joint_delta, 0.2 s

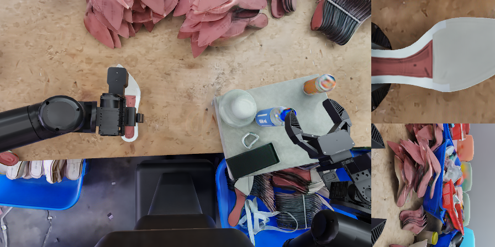R joints 24 -8 -48 -159 -27 63 39, 364 -335 249, 92 27 -29, 27 -96 -4, 94. L joints -90 52 -111 -119 158 21 71, 333 147 44, 0 0 -100, -5 -100 0, 49. Camera 300 -7 767, 2 -5 -100, -1 -100 5

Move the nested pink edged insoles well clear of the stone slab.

L485540493518482575479489
